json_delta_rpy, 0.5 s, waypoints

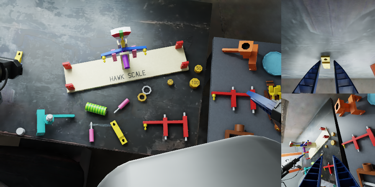R 254 -312 168, 75 35 -57, -34 -53 -78, 24. L 562 316 18, 47 -17 -87, 36 93 1, 30. Camera 126 7 869, 28 -7 -96, -23 -97 0

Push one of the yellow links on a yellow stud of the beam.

{"right": {"position": {"x": 0.0, "y": 0.1, "z": 0.0}, "rotation": {"roll": 0.1, "pitch": -0.1, "yaw": 0.0}}, "left": {"position": {"x": 2.6, "y": -3.1, "z": -2.7}, "rotation": {"roll": -0.4, "pitch": 0.0, "yaw": -0.1}, "grip": 0.00}}
